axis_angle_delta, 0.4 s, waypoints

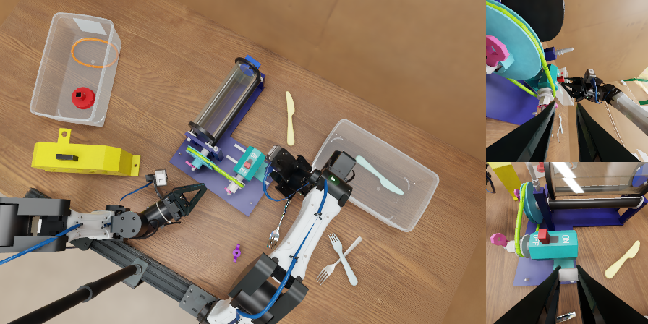R 416 -187 119, 9 72 -69, 99 -12 0, 22. L 274 -58 153, 88 -48 -3, -9 -24 97, 29. Camera 271 -180 959, 14 8 -99, 49 -87 0

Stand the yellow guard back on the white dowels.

right position: 0.0 0.0 0.1; rotation: 0.84 0.04 0.54 2.2; gripper: 4.5
left position: 0.0 0.1 -0.1; rotation: 0.99 -0.12 0.12 0.3; gripper: 3.0
